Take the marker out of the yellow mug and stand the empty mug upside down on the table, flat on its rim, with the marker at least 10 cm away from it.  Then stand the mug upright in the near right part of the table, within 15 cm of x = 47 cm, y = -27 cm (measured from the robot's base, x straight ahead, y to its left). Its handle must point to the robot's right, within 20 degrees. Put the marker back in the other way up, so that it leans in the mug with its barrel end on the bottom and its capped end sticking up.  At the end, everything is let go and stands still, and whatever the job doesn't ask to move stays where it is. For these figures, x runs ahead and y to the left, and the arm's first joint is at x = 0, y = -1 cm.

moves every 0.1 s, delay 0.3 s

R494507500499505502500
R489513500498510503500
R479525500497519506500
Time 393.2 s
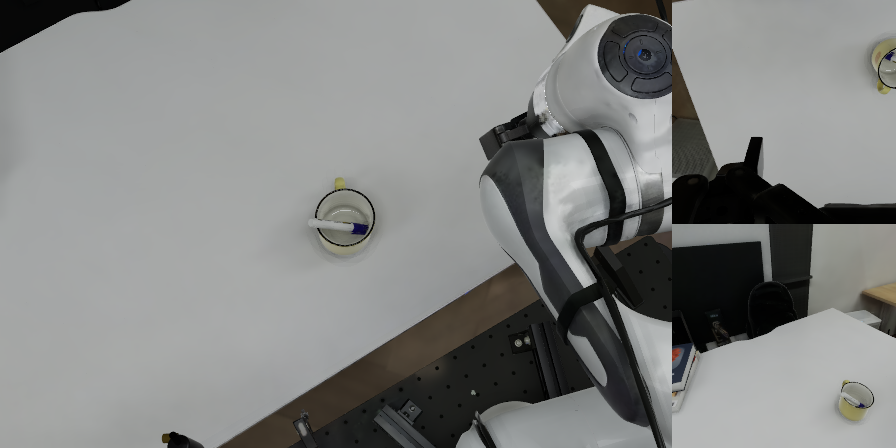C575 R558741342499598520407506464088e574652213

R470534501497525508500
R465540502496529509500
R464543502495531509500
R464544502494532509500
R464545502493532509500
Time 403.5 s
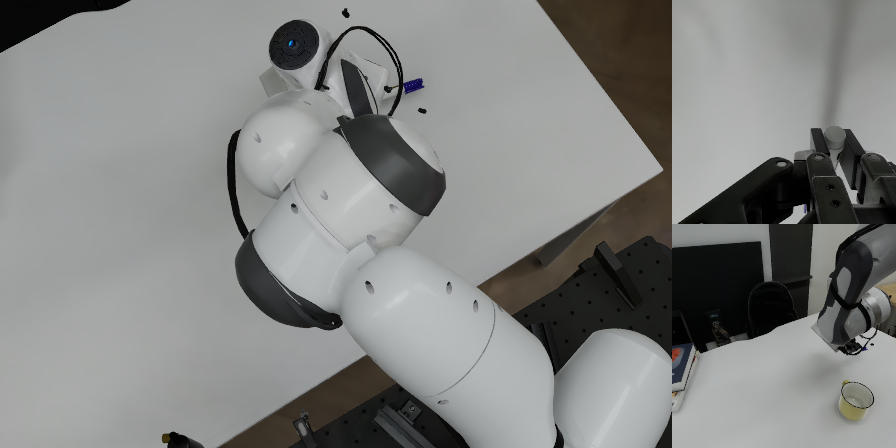C575 R513842396529594518460495591015e501698304

R509525529502497488490
R509523527502497489490
R506517522502498491490
R505516517501499493490
R503513513501499494490
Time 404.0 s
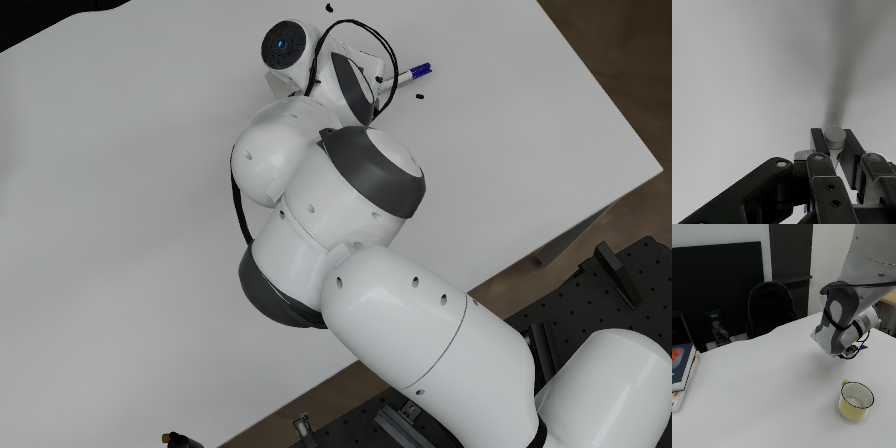C575 R518851405539590521456498590015e499714307

R502512511500499495490
R502510509500499495490
R503509508500500495490
R503509508501500496490
R502509508501500496490
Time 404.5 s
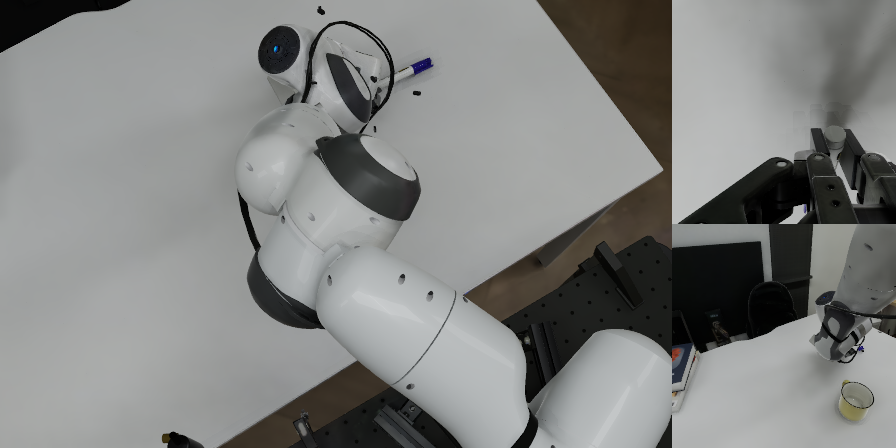C575 R519857409541588523454498589015e499722308

R502508507501500496490
R502505506500500496490
R502502505500500496490
R502501504500500496490
R502501504500500496490
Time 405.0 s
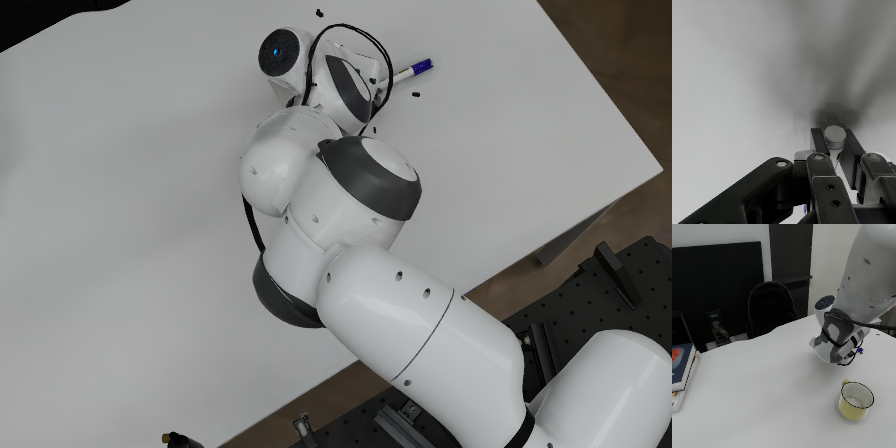C575 R519860410542588523454499589015e500725309

R502501504500500496490
R501500503
R501500503
hold
hold
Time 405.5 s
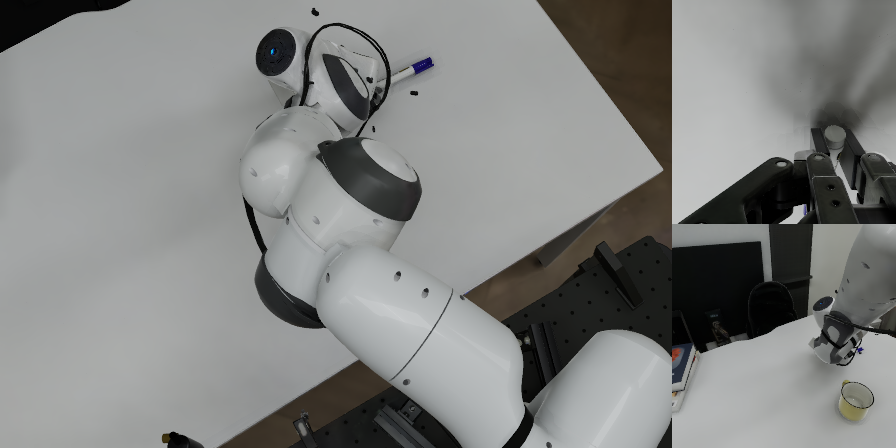C575 R519861410544587523454500589015e500727309

hold
hold
hold
hold
hold
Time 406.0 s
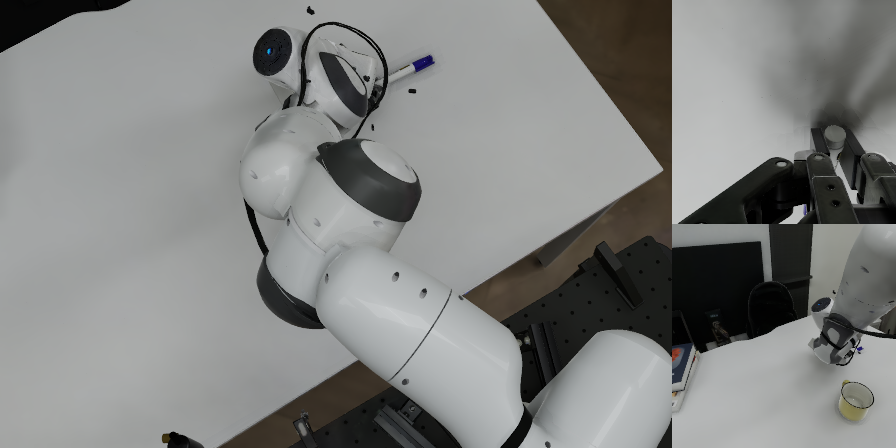C575 R520861411545586523454500589015e501728309

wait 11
R500499499500500500540
R500499499500500500540
R500499499500500500540
R500499499500500500531
R500499499500500500521
R500499499500500500512
hold
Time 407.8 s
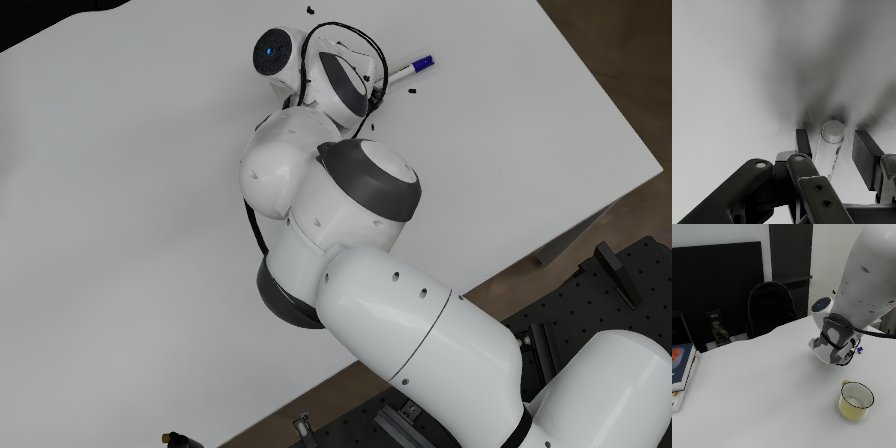C575 R520861411545586523454500589039e501728309

hold
hold
hold
hold
hold
hold
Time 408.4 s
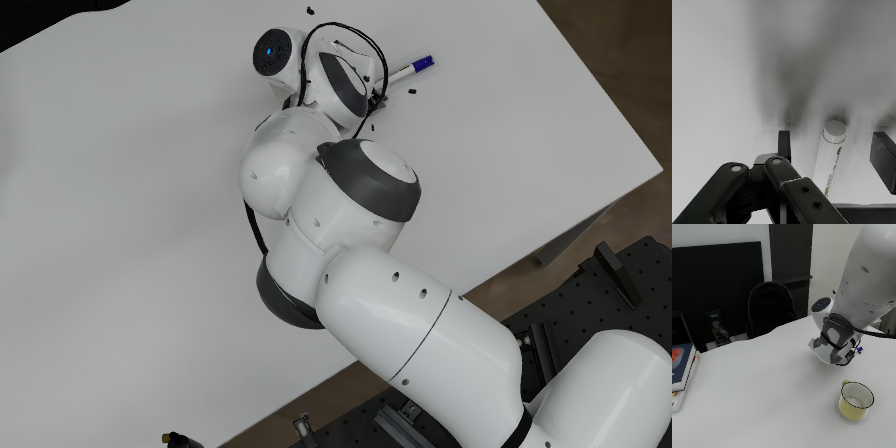C575 R520861411545586523454500589056e501728309

hold
R496488497499499501500
R492476495498499501500
R489468488490494502500
R487465481481489502500
R488470475474486503500
R488476473471484506500
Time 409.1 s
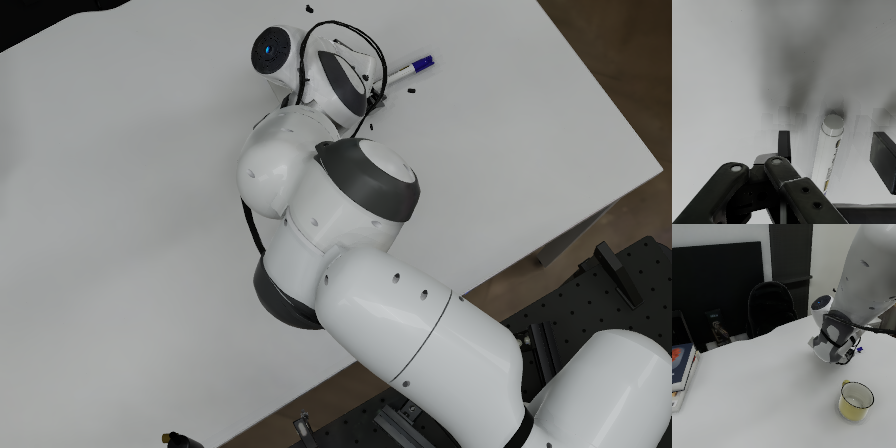C575 R519858411545586523454500589056e500725309

R489482475470483508500
R490485476470483510500
R491487478470482511500
R489488480471482511500
R488488482472482512500
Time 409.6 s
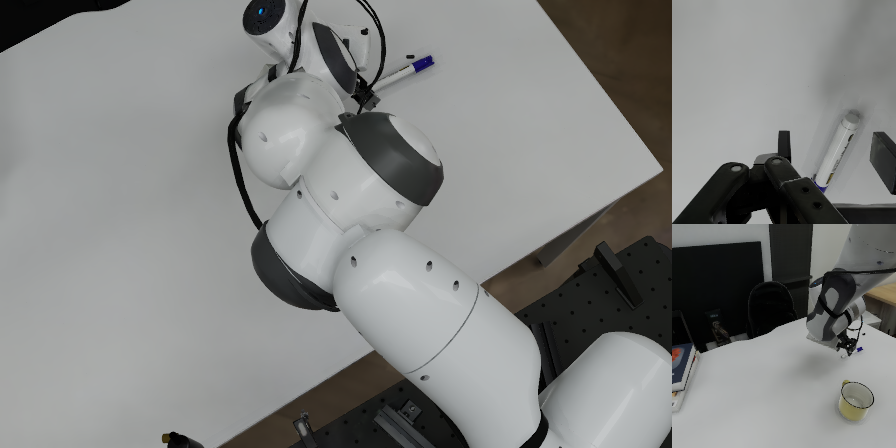C575 R514848402541591504440523577056e504711311

R488489484473482513500
R488491485473482514500
R489492485474483515500
R489494486475483516500
R490495487475483517500
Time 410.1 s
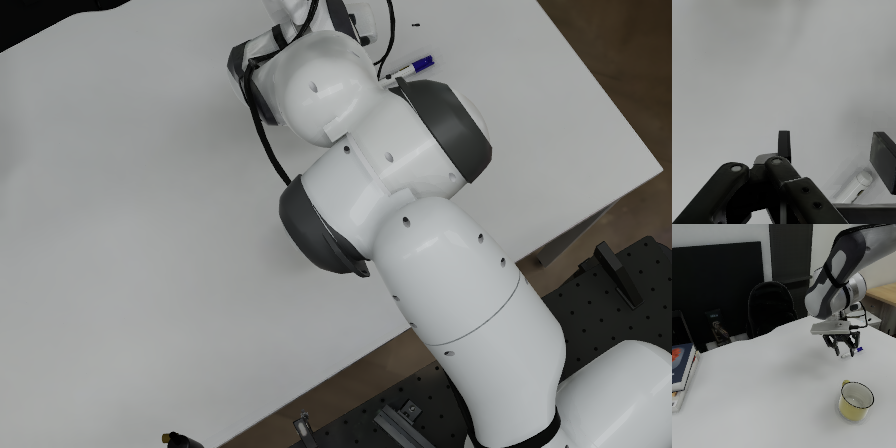C575 R511843392531592478423538551056e513705317

R490496487476484518500
R490498488476484519500
R490502489477485520500
R490505489477486521500
R490508489477487522500
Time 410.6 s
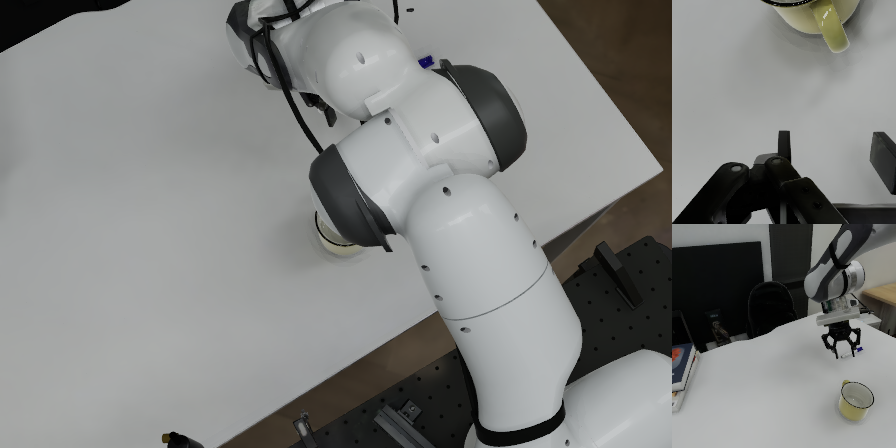C575 R507837383522586454408534521056e521706323

R489509489477488523500
R490510493481491521500
R491512497485493518500
R493512502491497513500
R494512505495499509500
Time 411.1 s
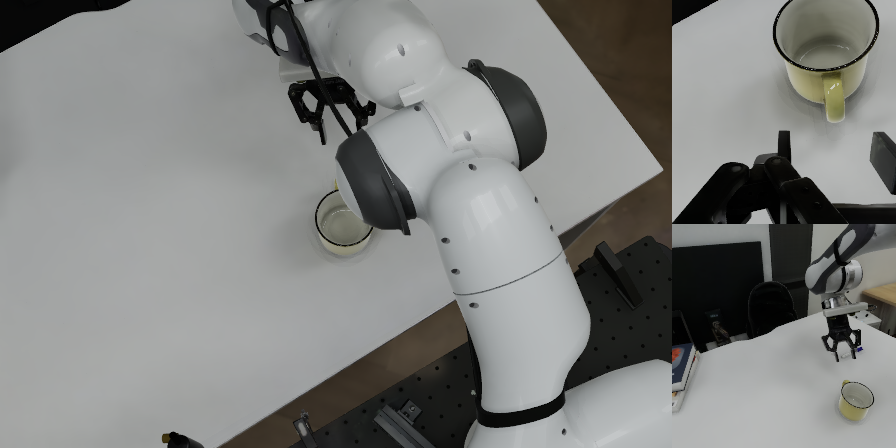C575 R504834375514573434401515495056e528714327

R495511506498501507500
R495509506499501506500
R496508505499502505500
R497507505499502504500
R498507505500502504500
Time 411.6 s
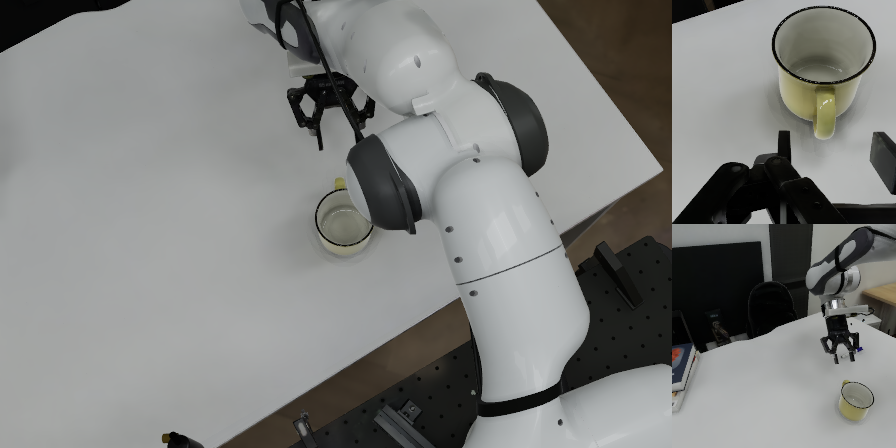C575 R503835373511568428401504489056e530724329

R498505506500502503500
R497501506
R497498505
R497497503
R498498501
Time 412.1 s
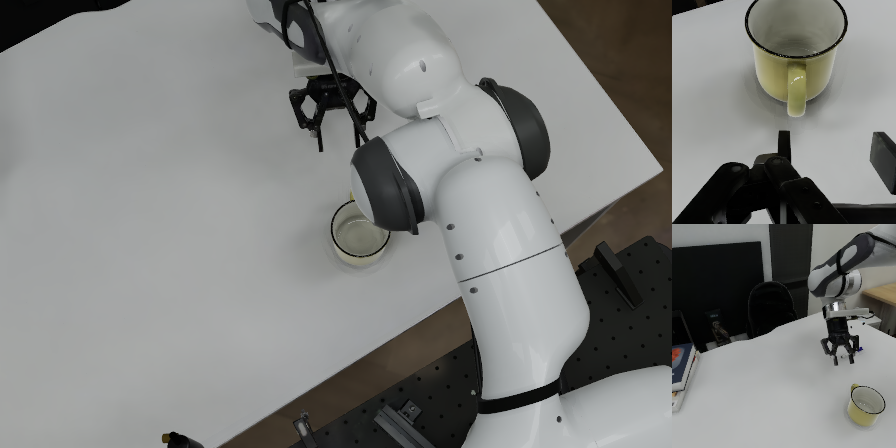C575 R503837373508567426400500490056e532728329

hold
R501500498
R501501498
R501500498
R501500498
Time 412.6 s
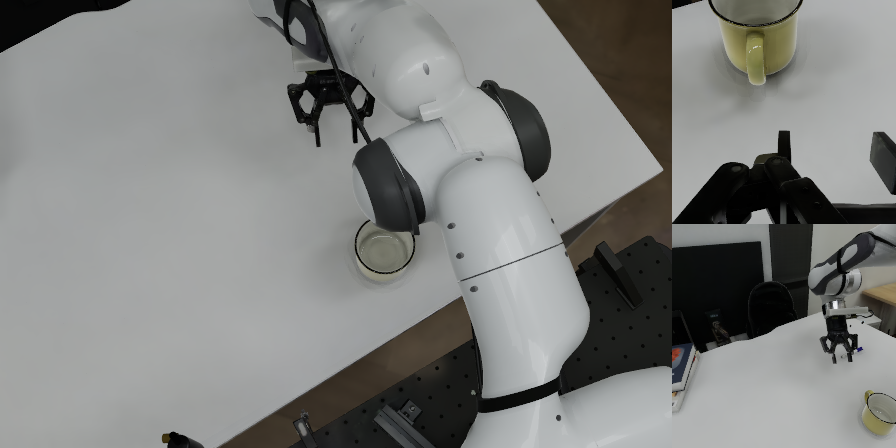C575 R502837375506568427400499491056e532729329

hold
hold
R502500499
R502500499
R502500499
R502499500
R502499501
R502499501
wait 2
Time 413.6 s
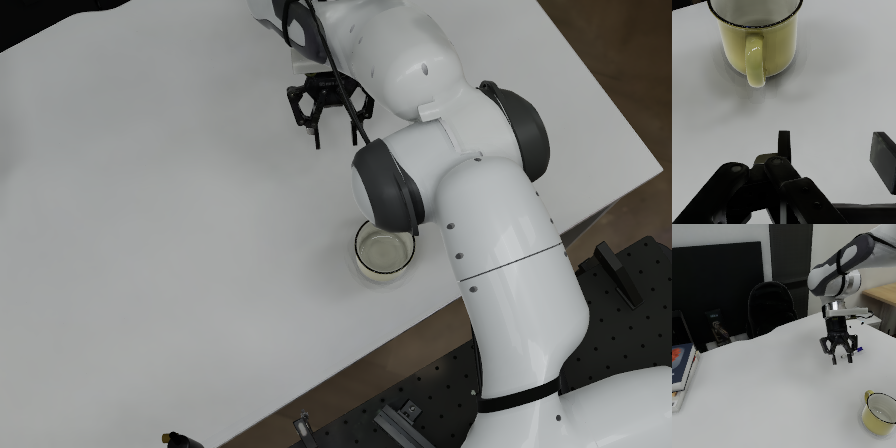C575 R502837374507567426400499490056e532729329

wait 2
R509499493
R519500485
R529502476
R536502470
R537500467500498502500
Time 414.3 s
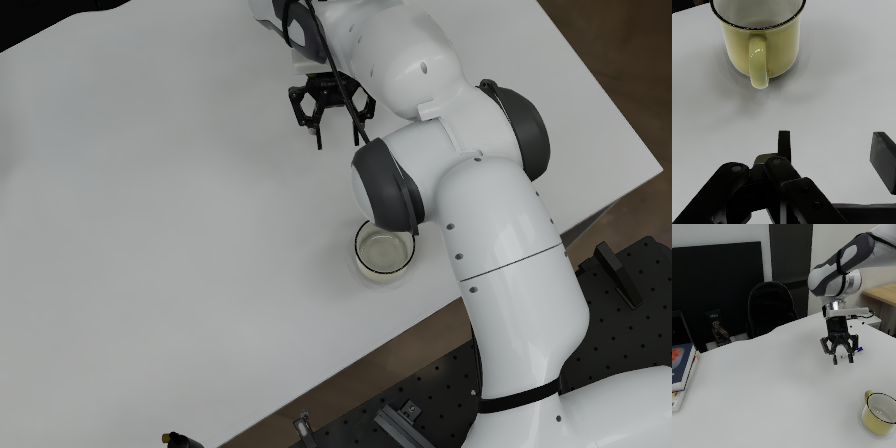C575 R503837374507567427400501491056e532727329

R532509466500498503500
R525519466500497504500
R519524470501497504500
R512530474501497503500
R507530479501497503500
